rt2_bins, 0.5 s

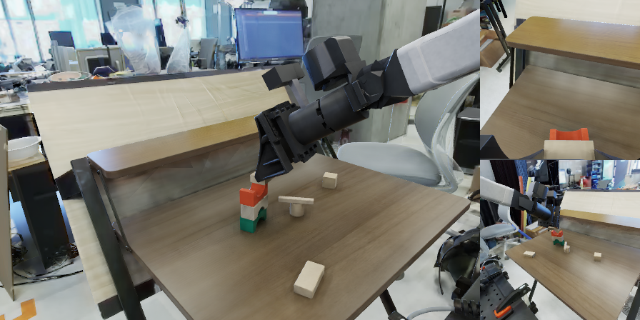R 639 69 124, 79 33 -52, 37 -93 -2, 56. Camera 240 419 353, 76 -55 -36, -59 -80 -3

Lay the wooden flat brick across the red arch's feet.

0 127 128 128 129 129 127 102
